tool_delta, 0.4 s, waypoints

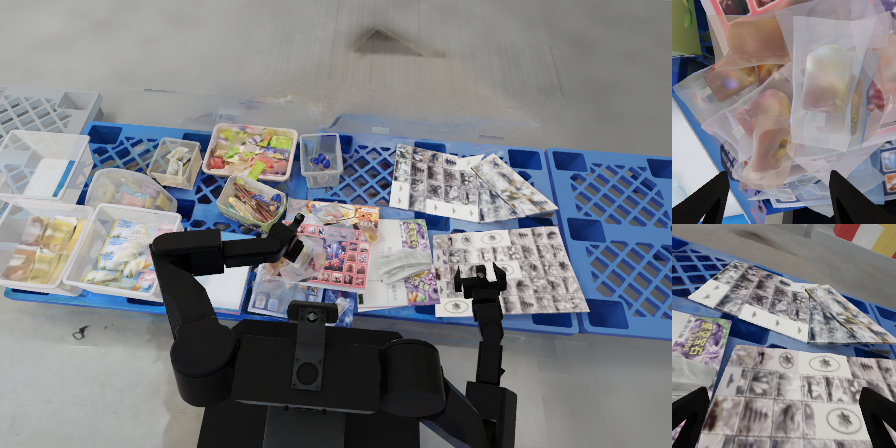R 459 1128 442, 9 33 94, 96 -30 1, 99. L -140 1178 517, -7 99 15, 87 13 -47, 64. Camera 1348, 2 89 46, 100 -2 0

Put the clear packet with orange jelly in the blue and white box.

R500500500500500500499 L542535495501503506499
